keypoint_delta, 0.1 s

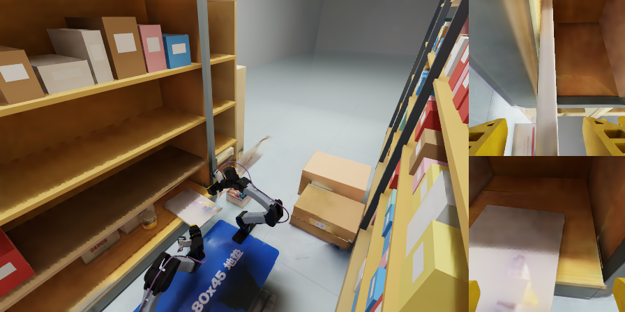R -142 911 1096, -81 42 41, 45 0 89, 93. L -241 1065 874, -33 2 94, 0 -100 2, 52. Camera 1073, 0 53 85, 100 0 0

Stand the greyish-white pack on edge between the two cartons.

R500500500498500496502500504 L506499516505505502505496501
